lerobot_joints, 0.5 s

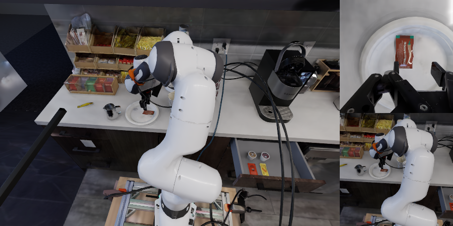R joints -12 29 36 -117 -25 138 -43, 534 240 78, -2 1 -100, -99 13 3, 55. Camera -204 2 852, 67 8 -74, 12 -99 0
{"j1.pos": -11.7, "j2.pos": 29.3, "j3.pos": 36.4, "j4.pos": -117.2, "j5.pos": -24.9, "j6.pos": 138.3, "j7.pos": -42.5, "grip.pos": 63}

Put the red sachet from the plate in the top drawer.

{"j1.pos": -10.1, "j2.pos": 30.3, "j3.pos": 34.7, "j4.pos": -116.6, "j5.pos": -27.3, "j6.pos": 139.7, "j7.pos": -39.6, "grip.pos": 63}
